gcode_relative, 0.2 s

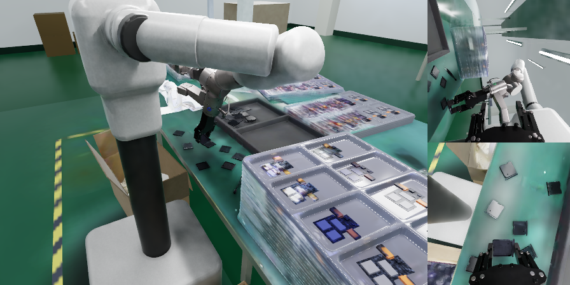R 217 -41 75, -3 39 -92, 95 31 10, 39. L 320 106 233, 1 -100 8, 0 8 100, 55. Camera -110 -780 545, 38 76 -52, 89 -45 -1

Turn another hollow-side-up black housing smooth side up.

T1 G91 G1 X12.6 Y1.7 Z47.5 A13.5 B0.7 C-0.7 S28.6
T2 G91 G1 X0.0 Y0.0 Z0.0 A0.0 B0.0 C0.0 S54.9
